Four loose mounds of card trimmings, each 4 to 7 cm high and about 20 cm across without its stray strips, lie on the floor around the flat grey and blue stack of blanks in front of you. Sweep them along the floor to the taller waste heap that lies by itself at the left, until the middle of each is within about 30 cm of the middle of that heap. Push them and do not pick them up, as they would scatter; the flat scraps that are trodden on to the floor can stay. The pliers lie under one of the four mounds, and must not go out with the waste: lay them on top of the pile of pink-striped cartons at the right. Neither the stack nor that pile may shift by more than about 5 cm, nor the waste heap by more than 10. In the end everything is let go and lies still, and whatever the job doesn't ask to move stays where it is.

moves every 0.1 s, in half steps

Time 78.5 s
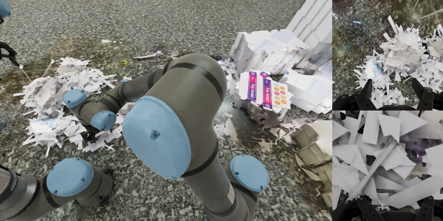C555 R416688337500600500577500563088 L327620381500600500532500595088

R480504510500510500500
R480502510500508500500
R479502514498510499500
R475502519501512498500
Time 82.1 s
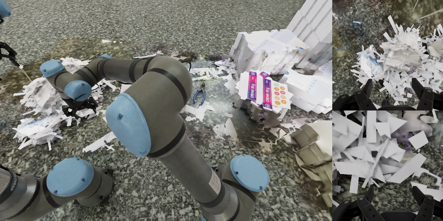C555 R394675361501600499591500541088 L327620381500600500532500595088

R501462498
R500462500
R500464500
R500464500
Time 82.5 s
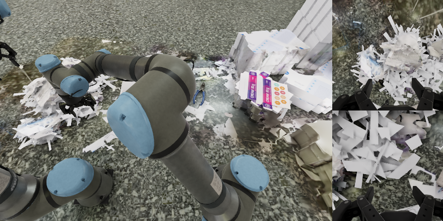C555 R394669361501600499591500541088 L327620381500600500532500595088

R501464498
R501476498
R500488500
hold
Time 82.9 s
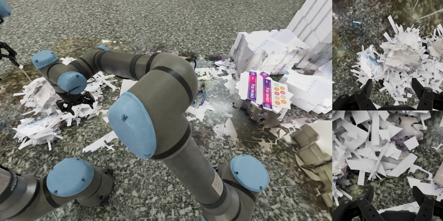C555 R394665361501600500591500541088 L327620381500600500532500595088

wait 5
R509500511500502500500
R536500544500506500500
R579500592500514500500
R626500635500520500500
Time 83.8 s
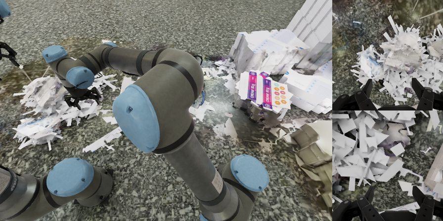C555 R403665371501600500593500536088 L327620381500600500532500595088

R670502662500526500500
R710504673502530501500
R746504672502534501500
R777506657500536500500
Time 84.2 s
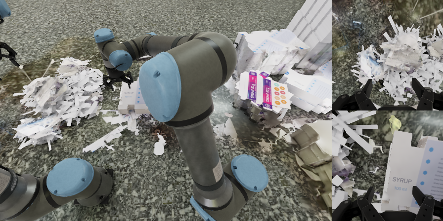C555 R443665402500600500598500517088 L327620381500600500532500595088

R684504593500524500500
R695508573499524502500
R726510562500528500500
R701510554500526500500
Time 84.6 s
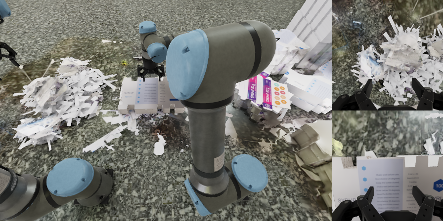C555 R483667417500600500600500500088 L327620381500600500532500595088

R690510529500524500500
R711514513500528500500
R776518501500536500500
R738516480500532500500
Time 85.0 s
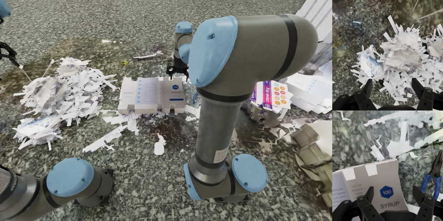C555 R523669419500600500598500481088 L327620381500600500532500595088

R703518466500528500500
R661516461500524500500
R616512463500518500500
R570508475500510500500
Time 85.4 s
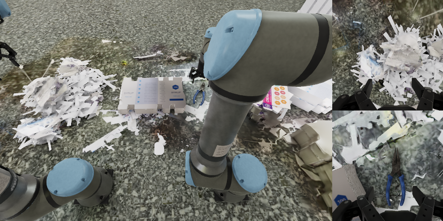C555 R551671413500600500595500468088 L327620381500600500532500595088

R529504489
R507504498
hold
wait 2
R500514500500500500493
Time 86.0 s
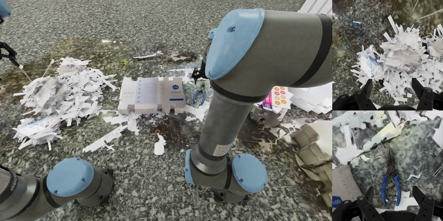C555 R553672412500600500594500467087 L327620381500600500532500595088

R500526500500500500493
R500536500499500502493
R500536500
R500536500
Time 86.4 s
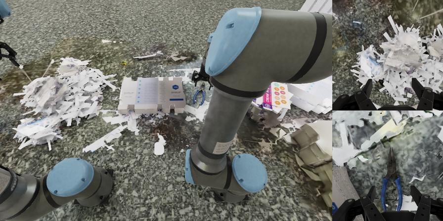C555 R553677412500600500594500467081 L327620381500600500532500595088

R500536500
R500528500
R501526498
R499528497
